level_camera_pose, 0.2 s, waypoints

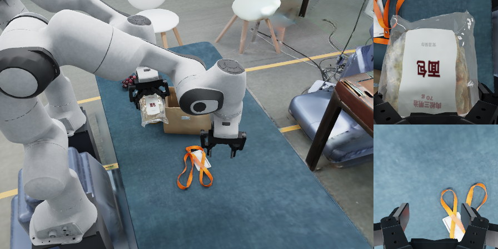R 105 779 657, 0 100 0, -100 0 8, 60. L -136 786 893, 3 100 -6, -97 2 -23, 80. Camera 1020, 0 70 71, 100 0 0
R526695414500600500400500508060 L466696473503600494403502477080

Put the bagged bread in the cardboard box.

R526695414500600499400500508060 L469696478501600499402501481080
